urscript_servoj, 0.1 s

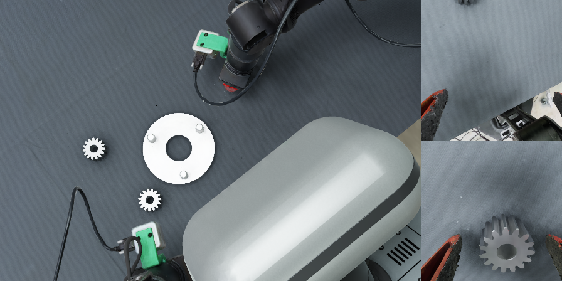R joints 16 143 -63 -30 -83 53, 372 -183 26, 6 3 -100, 48 -88 0, 70. L joints 0 134 -20 53 89 -87, 170 131 91, 11 -34 -93, -36 -89 28, 93. Camera 166 62 1037, 13 -11 -98, -64 -77 0
servoj([0.2767, 2.4908, -1.0984, -0.5193, -1.4566, 0.9257]) # right
rq_move(64) # right
servoj([-0.0056, 2.3354, -0.3461, 0.9195, 1.5484, -1.5243]) # left
rq_move(0) # left

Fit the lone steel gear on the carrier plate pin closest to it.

servoj([0.2697, 2.4987, -1.1124, -0.5248, -1.4531, 0.9205]) # right
rq_move(78) # right
